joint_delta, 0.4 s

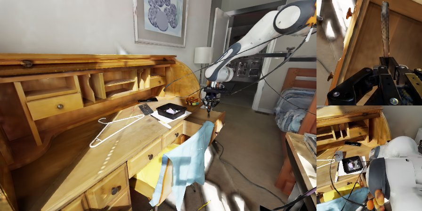R joints -32 47 -1 -92 11 135 37, 573 -342 18, 0 15 -99, 97 24 4, 9. Camera 387 637 404, 52 -78 -35, -84 -55 -2

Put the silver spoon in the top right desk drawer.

R488604489603486494483491
